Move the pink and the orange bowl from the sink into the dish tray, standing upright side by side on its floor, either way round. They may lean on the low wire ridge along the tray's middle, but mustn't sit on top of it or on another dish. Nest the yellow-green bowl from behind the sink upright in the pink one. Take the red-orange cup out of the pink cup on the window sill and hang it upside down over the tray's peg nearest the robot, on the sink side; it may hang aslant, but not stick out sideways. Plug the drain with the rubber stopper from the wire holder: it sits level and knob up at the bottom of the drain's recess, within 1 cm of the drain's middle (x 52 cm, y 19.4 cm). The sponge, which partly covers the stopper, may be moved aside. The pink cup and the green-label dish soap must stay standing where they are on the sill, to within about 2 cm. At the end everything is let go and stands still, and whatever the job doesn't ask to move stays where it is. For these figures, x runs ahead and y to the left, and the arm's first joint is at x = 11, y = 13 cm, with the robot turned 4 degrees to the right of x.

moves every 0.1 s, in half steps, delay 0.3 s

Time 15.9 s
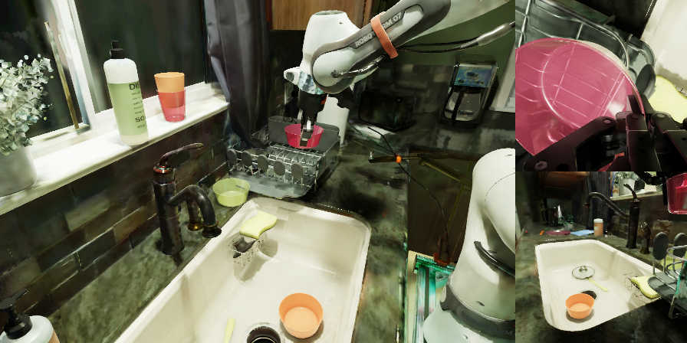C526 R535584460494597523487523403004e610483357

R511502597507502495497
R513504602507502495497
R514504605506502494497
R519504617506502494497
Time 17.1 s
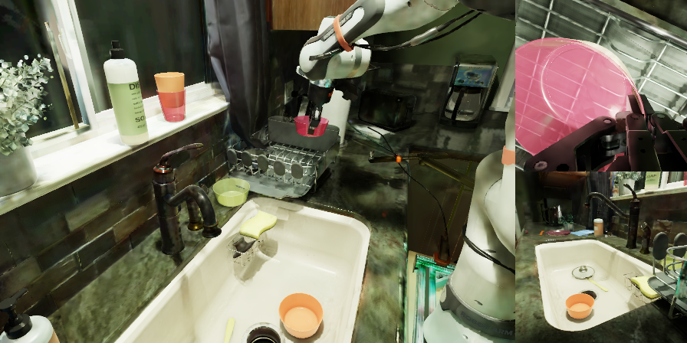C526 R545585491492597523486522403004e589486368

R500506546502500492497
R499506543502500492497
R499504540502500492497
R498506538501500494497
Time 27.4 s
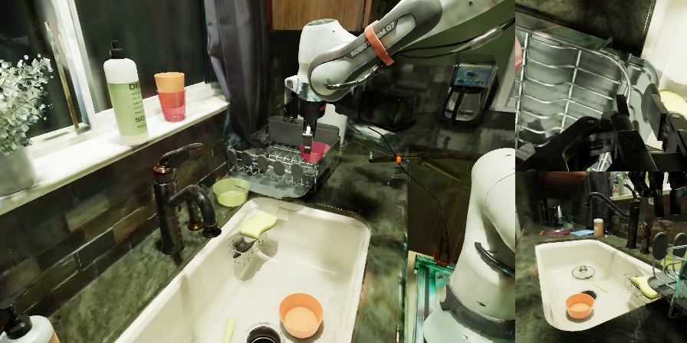C526 R536588455503597523474523406027e609483357

R480496423504508500500
R476496414504510500500
R481496430504508500500
R480498428504508500500
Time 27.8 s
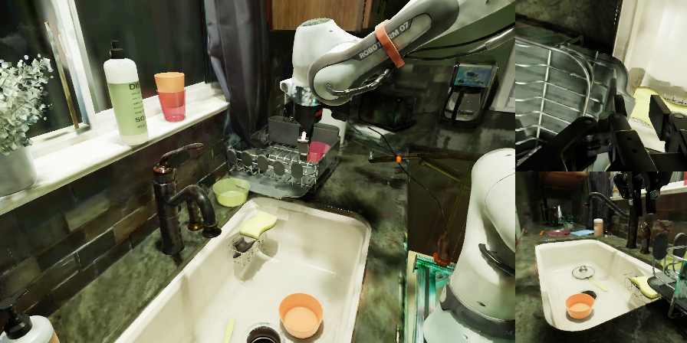C526 R533588444505597523472523407027e613483354

R479498425504508500500
R476498414504510500500
R481498430504508500500
R478502427504508502500
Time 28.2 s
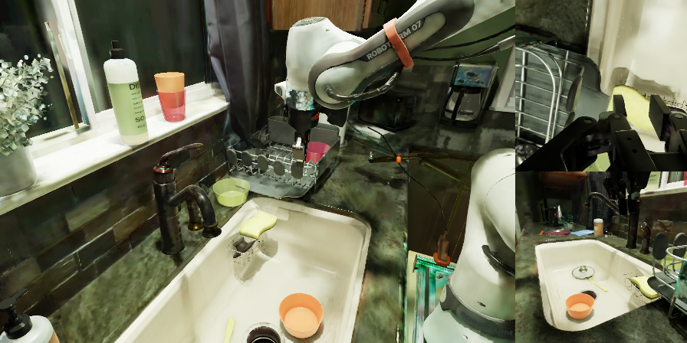C526 R528588431506597523469523408027e616483351

R479508425504510502500
R474512413502512501500
R480512428502510501500
R479520425502510501500
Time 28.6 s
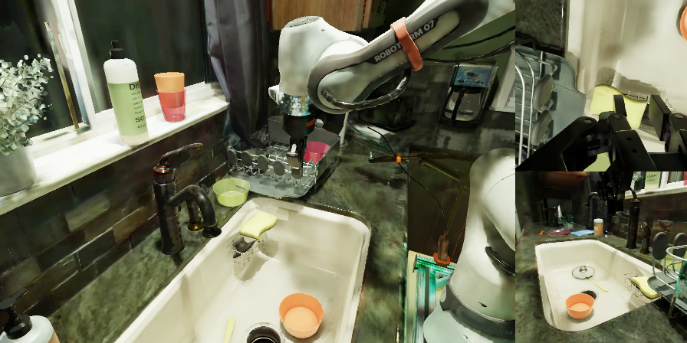C526 R525589420508597523467525409027e617483349

R480530423499510502500
R479538413499512502500
R484532430499510502500
R483544434499512502500
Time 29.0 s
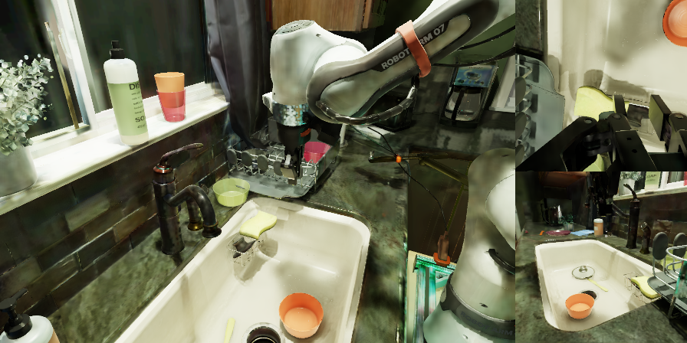C526 R522591412509597524465526410027e617483348

R482556436499512502500
R480570432499512502500
R479560446501510503500
R481570451501510503504
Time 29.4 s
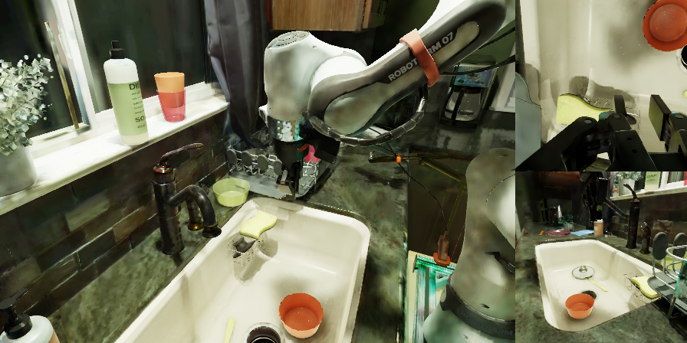C526 R520597400511597523461526411027e615483348

R484576455500512504500
R485588453500512504500
R485574460498510504500
R488580464499510502500
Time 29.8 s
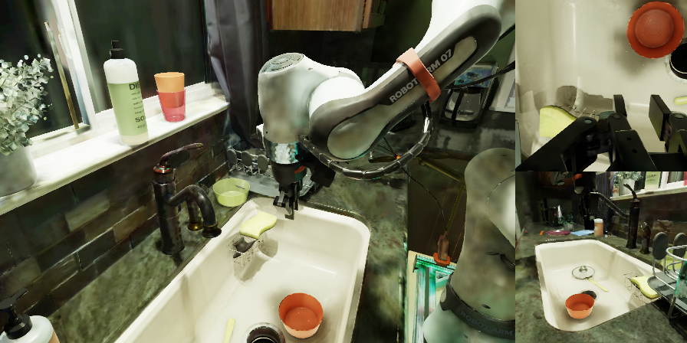C526 R519604394512597523459526413031e611482348

R487584466501510503500
R490594465501510503500
R491580470501508503500
R493582471501508503500
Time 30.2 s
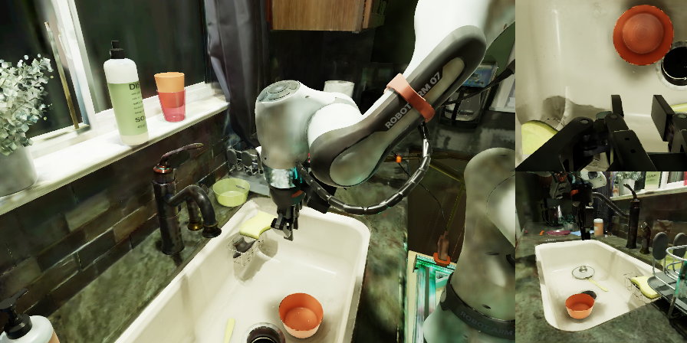C526 R519615389514597522456525414031e604482350

R492586473504508502500
R491594470504508502500
R491580475504506502500
R492584473502506501500
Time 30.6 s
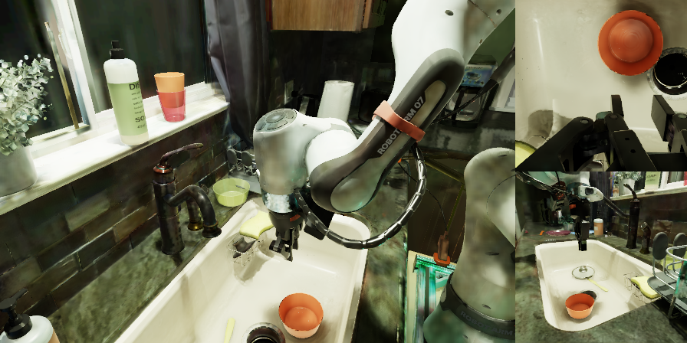C526 R519627384515597520452525416031e593483351

R493588471501506503500
R492596468503508504500
R492580473504506502500
R492582473502506501500
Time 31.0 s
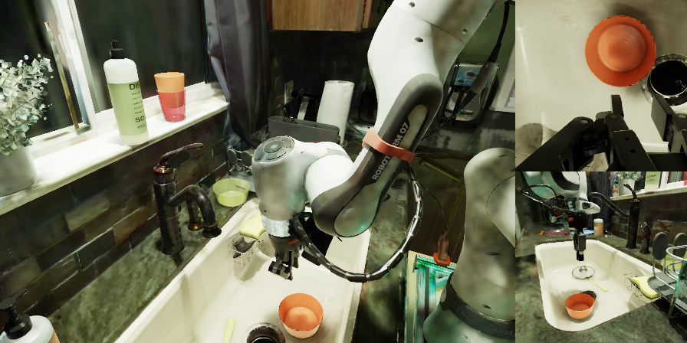C526 R520637381516597520450525417031e583484353

R487576473502506501500
R486574476501506503500
R485568478501506503500
R486558483
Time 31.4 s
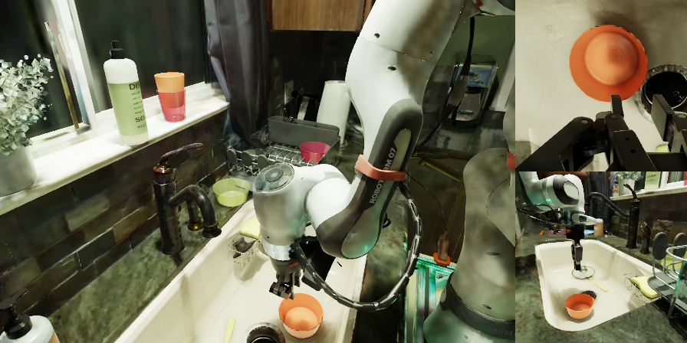C526 R521649377517597519448526419031e571488354

R486550488
R487542491
R488536493503504504500
R489532494
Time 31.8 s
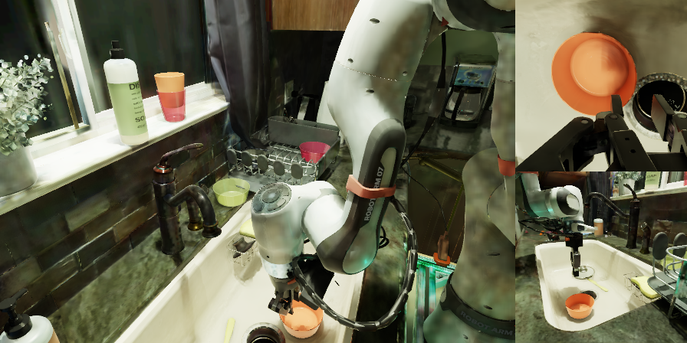C526 R520656374518597519447525419031e564492355

R489530494
R492528493
R492528493
R491524495
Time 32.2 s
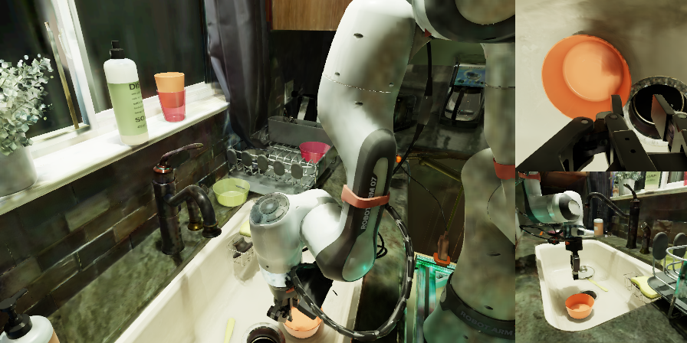C526 R520660373518597519446526420031e559494355

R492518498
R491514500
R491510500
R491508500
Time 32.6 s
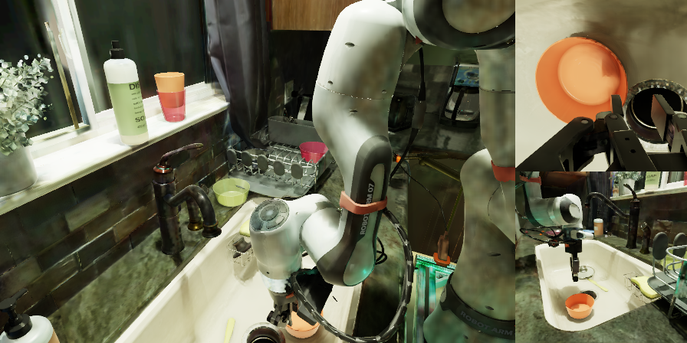C526 R520662372518597519446526420031e557495355

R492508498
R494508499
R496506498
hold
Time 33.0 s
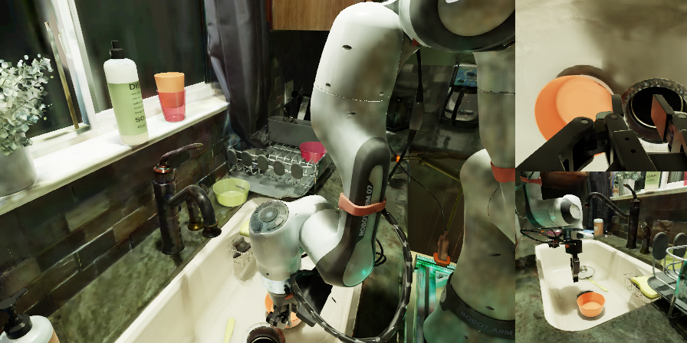C526 R519662372517597519445525420031e556496355

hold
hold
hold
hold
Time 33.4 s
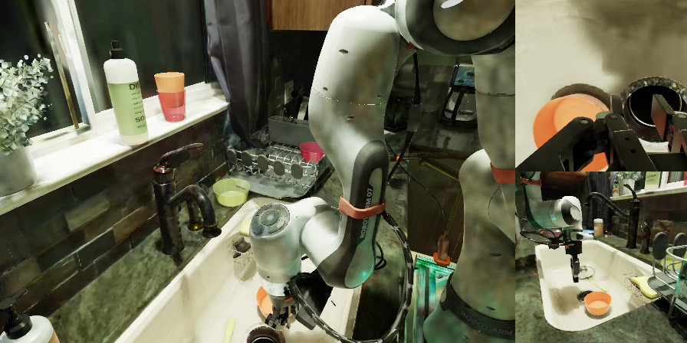C526 R519663372517597520445525420031e555497354

hold
R493504510503494499500
R483510518503488499500
R467520536507478499500
R454530548509470500500
R449546556510466499500
R447560560510464499500
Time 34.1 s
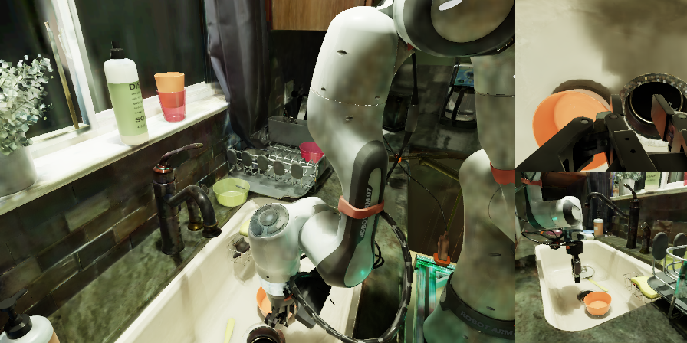C526 R517663374515596522449527418031e554498354

R462576552506472497500
R476586544504480497500
R491586534502490496500
R496582528501494498500
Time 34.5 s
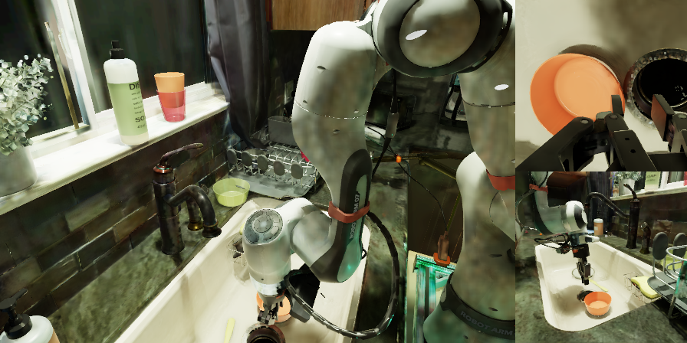C526 R510670383510595529463531412031e545505354

R498570521
R498560517
R498546512
R497536510
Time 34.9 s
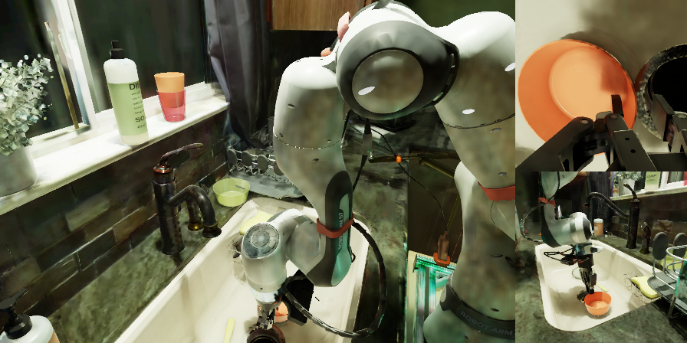C526 R510681387510595529466531411031e537514353

R497522505
R496512503
R496502500502500501469
R496496498500500500469
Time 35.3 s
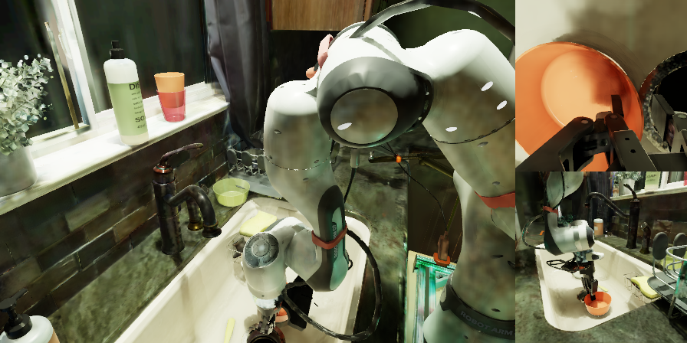C526 R510686389510595530467531411031e533519352

R497494496500500500473
R499494497500500500484
R500494496500500500495
R500492496
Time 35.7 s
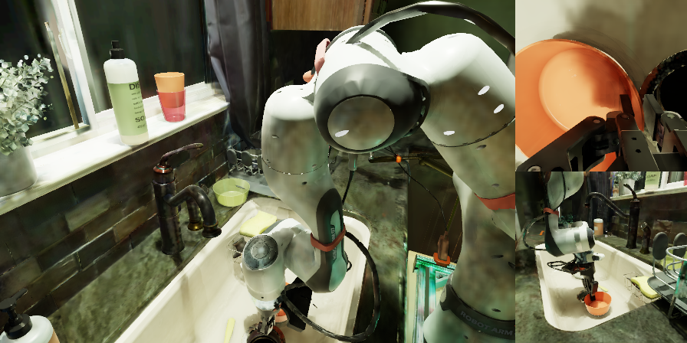C526 R510686389510595530467532411006e533521351

R500474496
R500456496
R502424496
R506396497
R514372496
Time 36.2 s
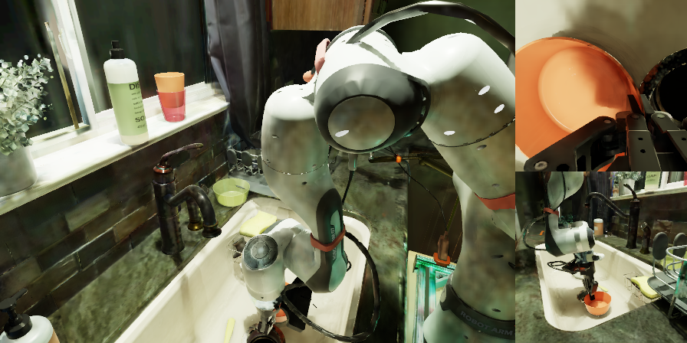C526 R509685389510595530467531411004e534519352

R517358493
R522352494
R526352494496500495497
R530370491496500495497
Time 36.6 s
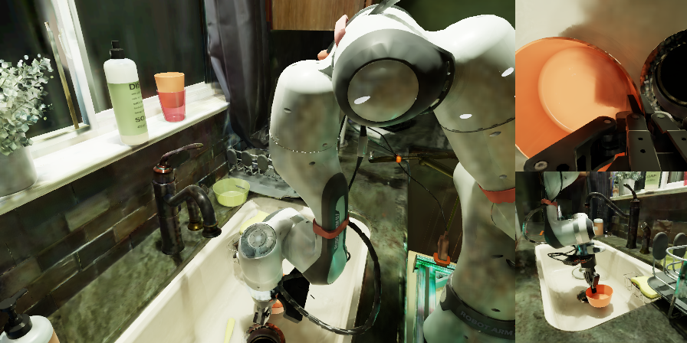C526 R506673389508594532466533412004e542509353

R531388489496500495497
R531424489496500495497
R531454489494500494497
R527476492495500493497
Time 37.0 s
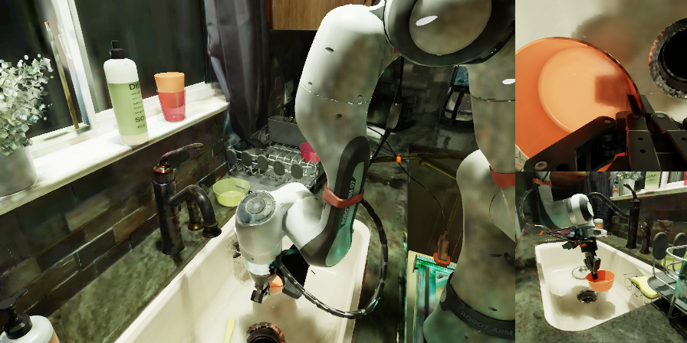C526 R506654389508594532466533412004e556496355

R526488494495498493497
R521490495497498494497
R520490497497498494497
R515488497
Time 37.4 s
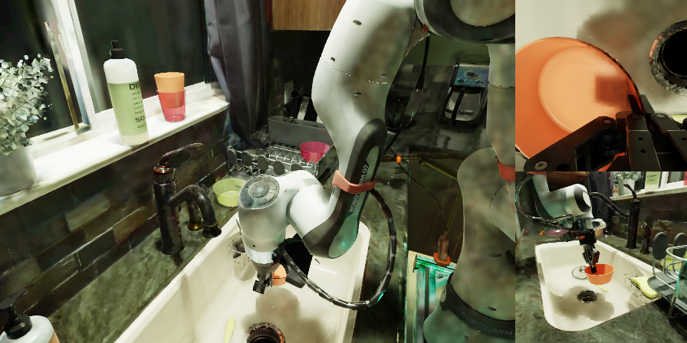C526 R507651389508595531466532412004e562493355

R510488499
R505492498
R503496499
hold
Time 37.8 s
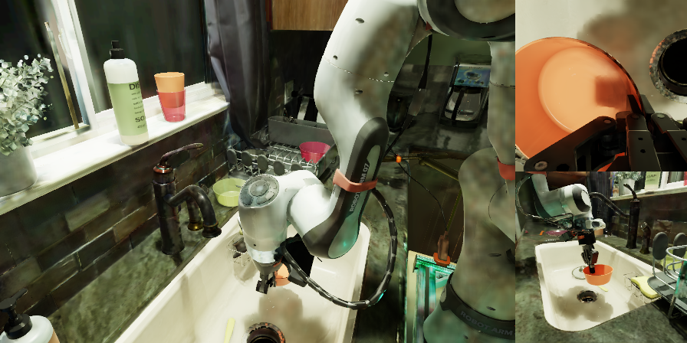C526 R509650388511595530467532411004e563492355

hold
R497504501
R497504501
R497504501
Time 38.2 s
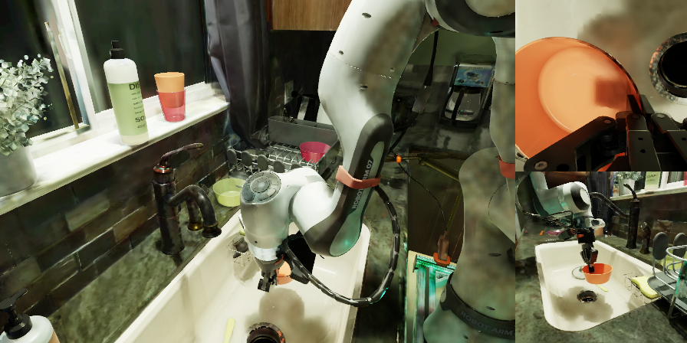C526 R510650388511595530467532411004e564491355

R497504501
R497504501
R497504501
R497504501
R497504501
R497504501
R497504501
R496502500
R495502502
R495500502
R496500500
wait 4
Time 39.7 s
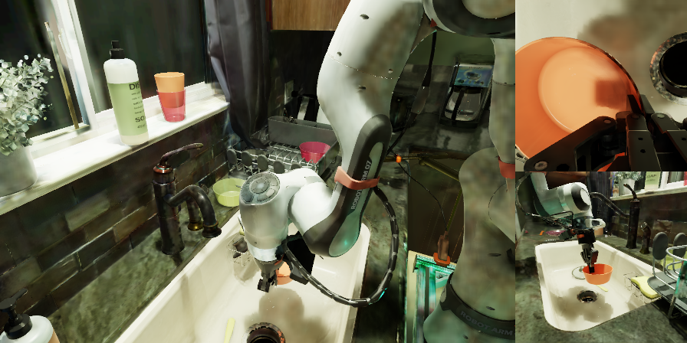C526 R510650388511595530467532411004e565491355

R499478502
R499456506
R500414516499498502497
R503376524498494499497
R507344529497492501497
R512326529497492501497
R519322528497492501497
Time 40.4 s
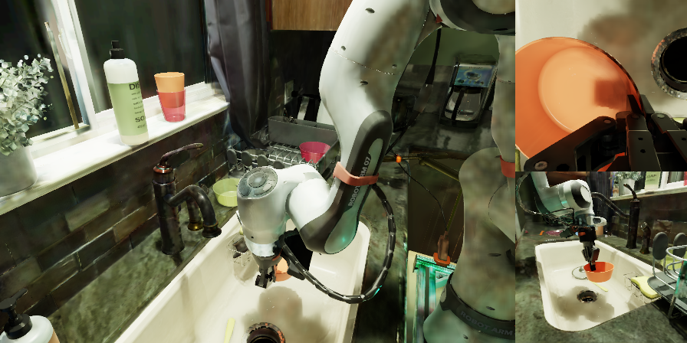C526 R507642391511595530467532411004e572488355

R521324528496492500497
R522330535496492500497
R520336543496490500497
R520348563496490500497
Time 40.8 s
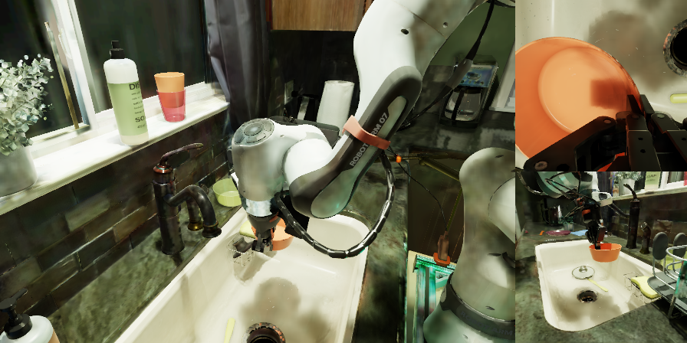C526 R507618395510595529470531410004e590483353

R522358578496490500497
R523378601496492500497
R523394617496492500497
R523422617496492500497
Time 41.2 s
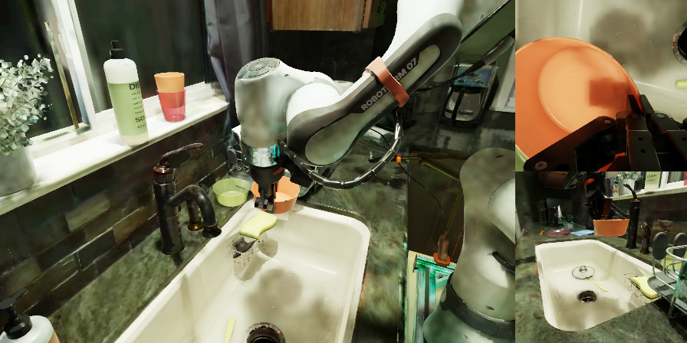C526 R508596404508595529473530408004e604482352

R521446612496492498497
R519462604497492496497
R515478574497494496497
R511488576497496496497
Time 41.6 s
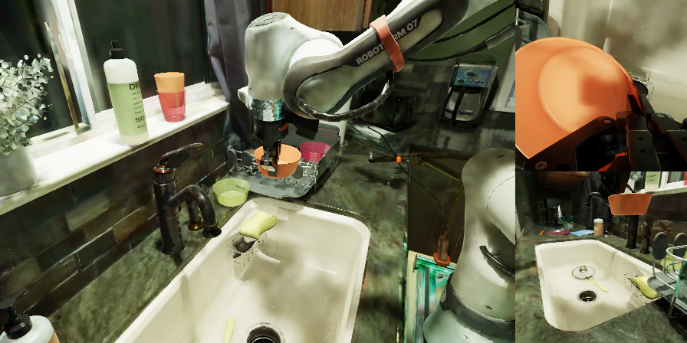C526 R510584420506596528476528407004e609482353

R510494583497496496497
R510496599497496496497
R509498584
R506500590
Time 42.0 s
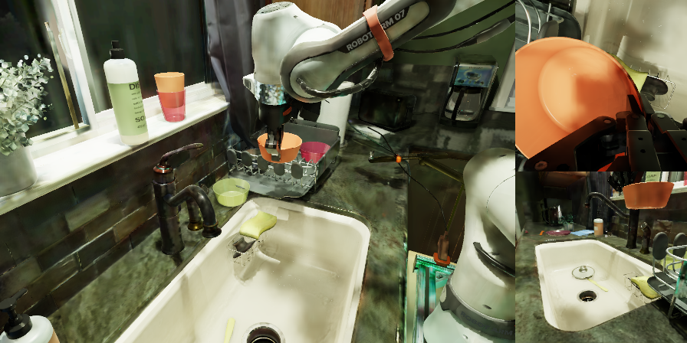C526 R512581429506596527477527406004e607482354

R504502593500494500497
R505502605500494500497
R505500587
R507500592500494500497
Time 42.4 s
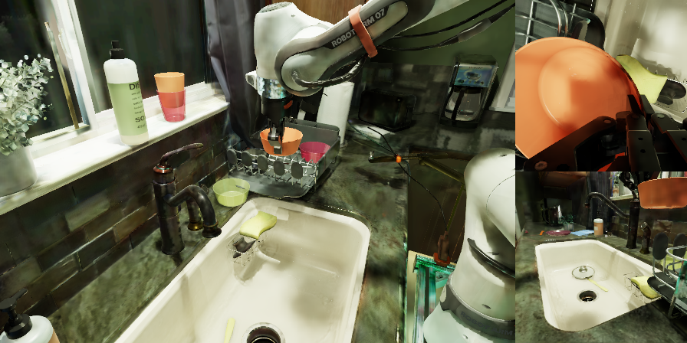C526 R514581440507596526479526406004e602482356

R505502596
R505502608500494500497
R506502590
R506502594
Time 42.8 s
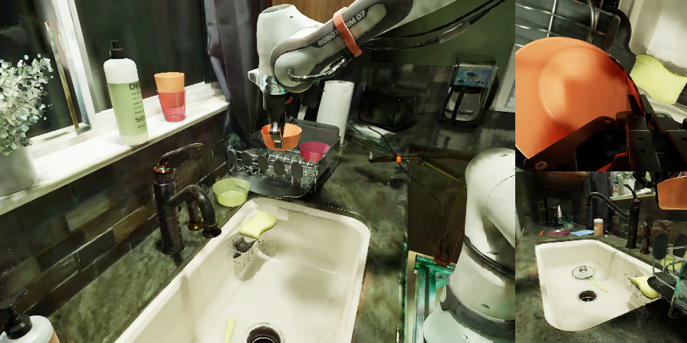C526 R515582451506597525480525405004e596483359

R506502599503494499497
R507500609503494499497
R507500592
R508500598
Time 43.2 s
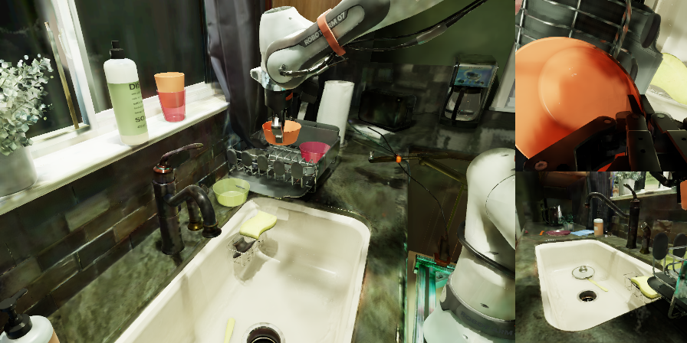C526 R516582464506597524482524405004e588485362

R507502601503494499497
R508502611503494499497
R509500596
R512502600503494499497
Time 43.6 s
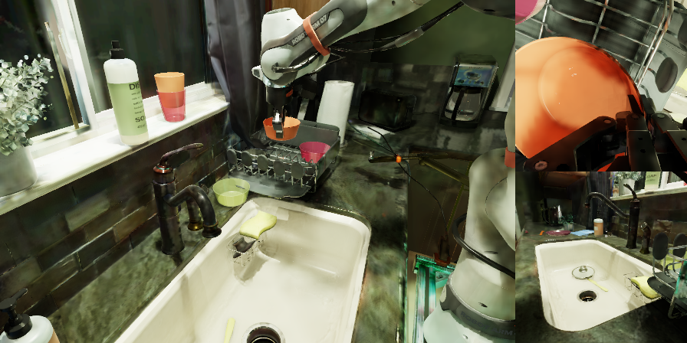C526 R517582475505597523483524404004e581487366

R511502601501494498497
R512502611501494498497
R511500593
R512510591
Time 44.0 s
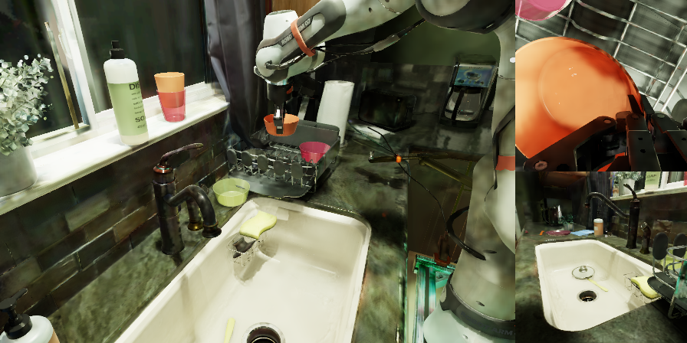C526 R518583487504597524485524404004e574491371

R510516592499496497497
R511520593499494497497
R517536595497496496497
R520552593
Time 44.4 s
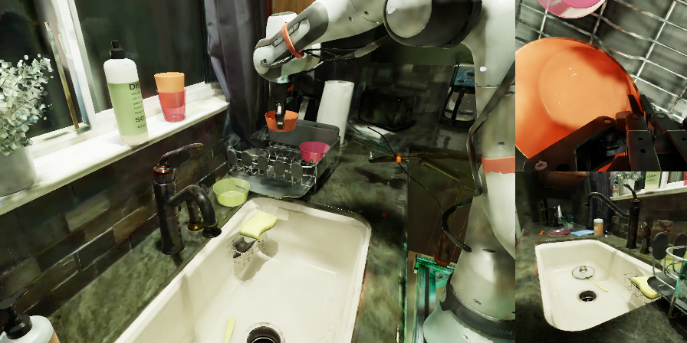C526 R519584497504597524486525404004e569495377

R515550577
R514562562
R513572552
R510554540
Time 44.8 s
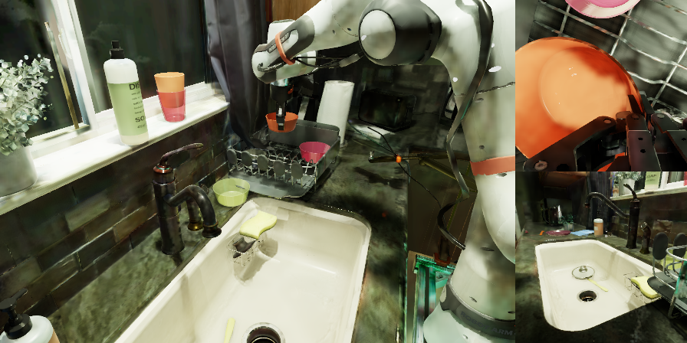C526 R522591509505597523487524404004e563503385

R512560541
R515560540
R513550534503496504497
R515548531504496502497
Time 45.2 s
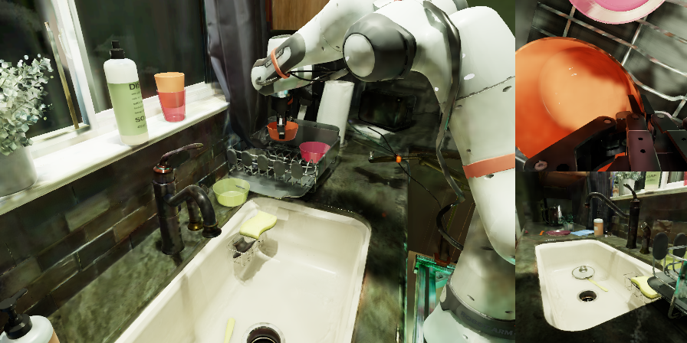C526 R523601513506597522487523403004e561508390

R514542528
R513538526
R513534523
R512524520
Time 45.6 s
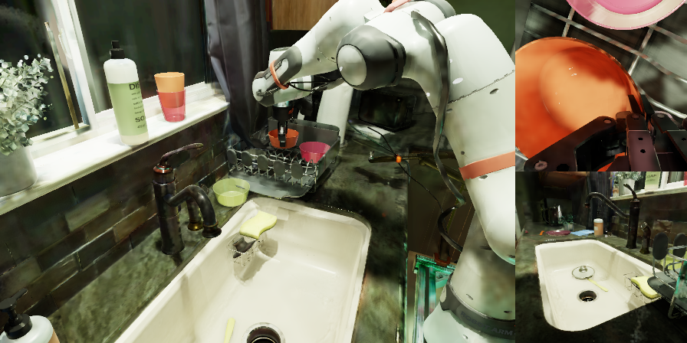C526 R524609515506597522487523403004e559512393

R511518517
R509516516
R508516514
R508518514
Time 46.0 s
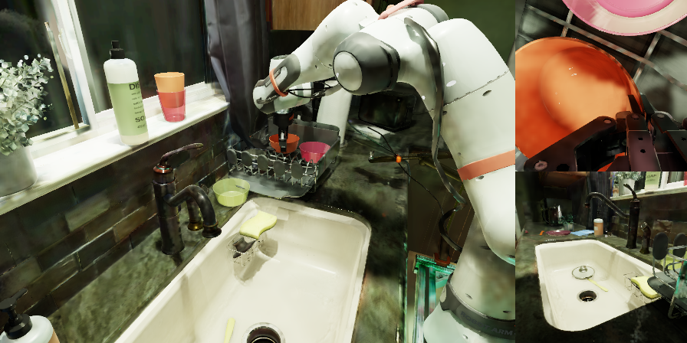C526 R525613516507597522488523403004e559513394

R508520514
R509516512
R509512512
R509508509
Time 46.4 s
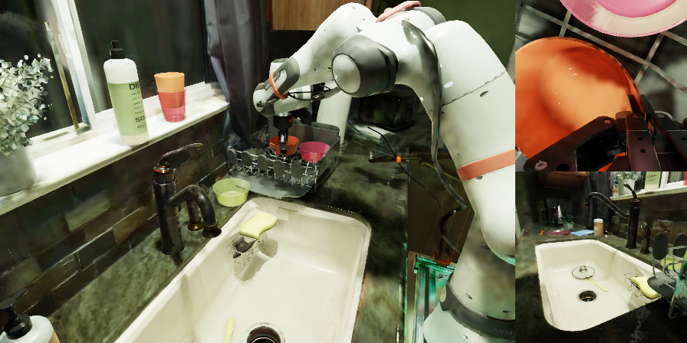C526 R525616517507597523488523404004e558514395

R510508507
R510508507
R510508507
R510508507
R510506503
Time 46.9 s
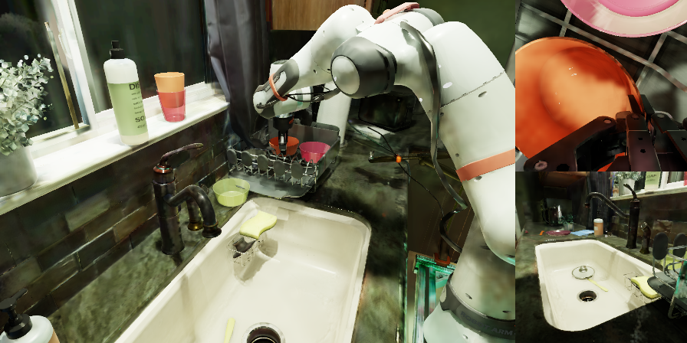C526 R525616517506597523488524404004e558515395

R507506499
R504506497
R501506494
R501506494
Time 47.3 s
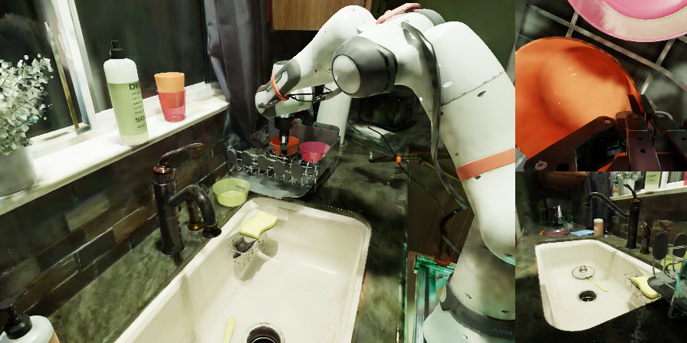C526 R526616519505597524488524404004e559515396

R501504494498500499518
R501504494498500499518
R501502494498500499516
R498498495497500501506
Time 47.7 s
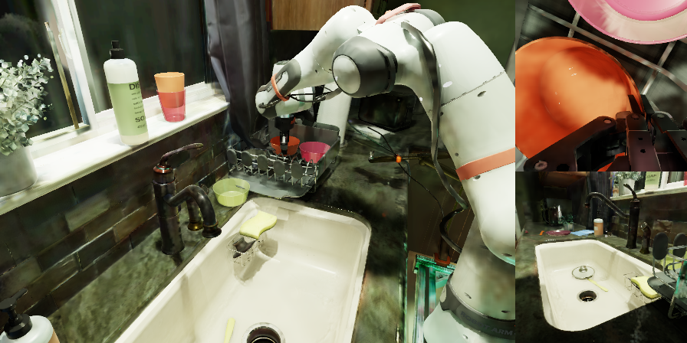C526 R526616519505597524488524404011e559515396

R492476485
R488450480
R484408466497496501500
R483370452499490502500
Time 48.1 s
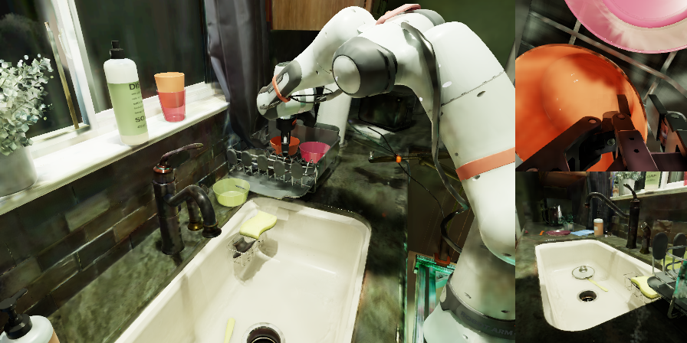C526 R527617519505597524488524404022e560514396

R478344431500482500500
R490372438499486497500
R494376424499482497500
R488408416499482497500
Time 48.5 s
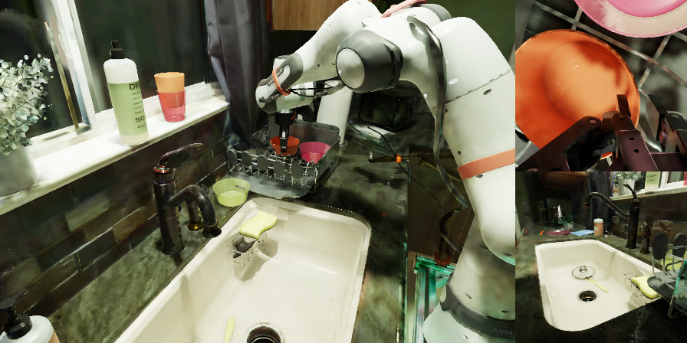C526 R524607516502597524492524403022e561510393

R482430408500482496500
R475444400500482496500
R484458421500486496500
R481464422499488497505
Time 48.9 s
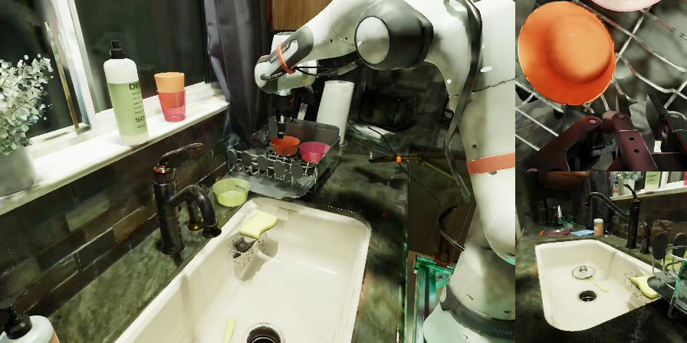C526 R518593505499597524501524403022e566501384

R480470423501488498505
R472472417503488499500
R478472431503490499500
R473472428504490500500
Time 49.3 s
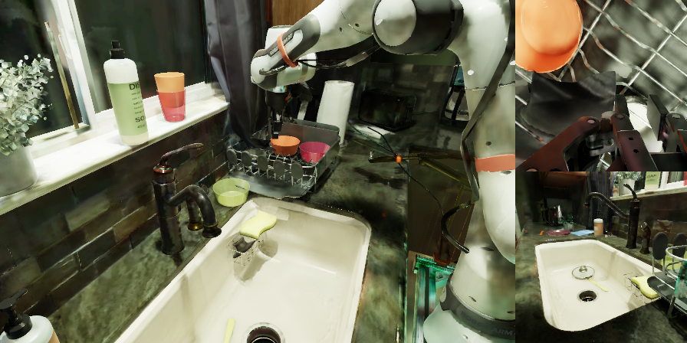C526 R513591494498598522509522403027e569496378

R471472427504490500500
R465472422506490501500
R473474436506494501500
R472478435506494501500
